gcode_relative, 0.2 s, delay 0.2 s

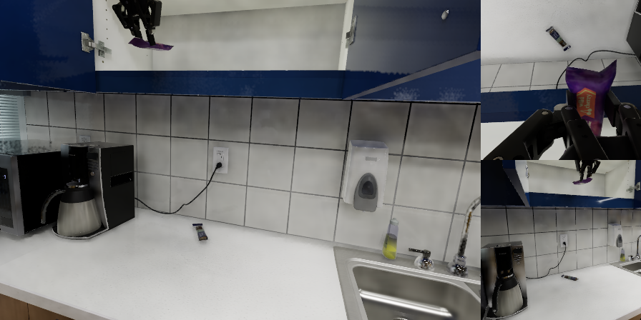R 504 88 699, 39 -1 -92, 4 100 0, 33. Camera -79 -361 498, 95 26 -16, 28 -96 6

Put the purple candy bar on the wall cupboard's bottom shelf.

G91 G1 X-0.3 Y-0.5 Z-0.1 A0.3 B-0.2 C0.1 S0.3
